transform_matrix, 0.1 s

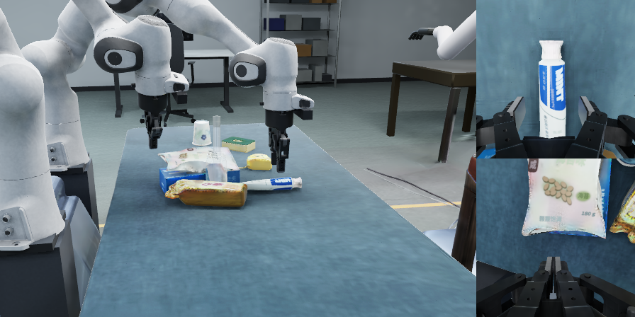R 281 -40 145, -5 27 -96, 17 -95 -28, 1. L 615 -98 80, 0 0 -100, -3 -100 0, 56. Camera 278 -1250 477, 18 93 -30, 98 -19 0
right matrix: 0.985 0.165 -0.048 0.281 0.172 -0.947 0.272 -0.040 -0.001 -0.276 -0.961 0.145; gripper: 0.001
left matrix: 1.000 -0.026 -0.001 0.615 -0.026 -1.000 0.004 -0.098 -0.001 -0.004 -1.000 0.080; gripper: 0.056

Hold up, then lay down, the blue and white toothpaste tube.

right matrix: 0.985 0.165 -0.048 0.281 0.172 -0.947 0.272 -0.040 -0.001 -0.276 -0.961 0.144; gripper: 0.000
left matrix: 1.000 -0.023 0.003 0.617 -0.023 -1.000 0.003 -0.094 0.003 -0.003 -1.000 0.070
